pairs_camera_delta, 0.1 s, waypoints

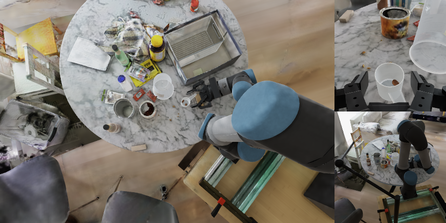R 120 -60 916, -83 30 47, -27 -95 13, 57. Camera 966, 0 -13 -99

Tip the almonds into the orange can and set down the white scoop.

position x=-8 y=+3 z=+6 rotation rx=-0.1 ry=+0.1 rz=+0.0 grip=-1
